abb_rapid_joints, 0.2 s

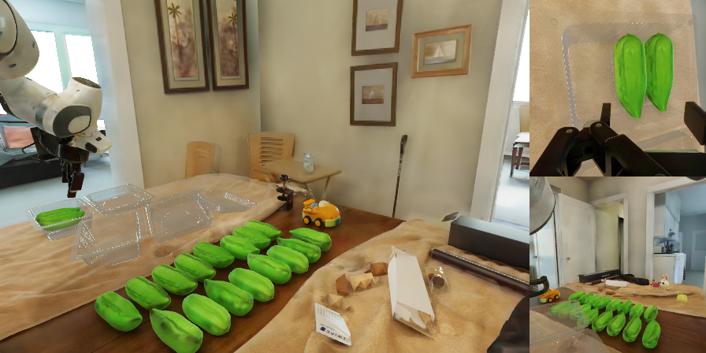R joints 45 41 12 -87 23 139 39, 391 667 144, -18 42 -89, 5 91 42, 71. Camera 201 -448 435, 64 72 -27, 75 -66 -2
MoveAbsJ [44.9,40.6,12.0,-87.0,22.8,138.6,38.8], vmax, fine, tool0;
g_MoveTo 71.0;

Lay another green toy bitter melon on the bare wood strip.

MoveAbsJ [45.6,43.3,11.9,-84.8,22.0,138.5,39.1], vmax, fine, tool0;
g_MoveTo 71.3;
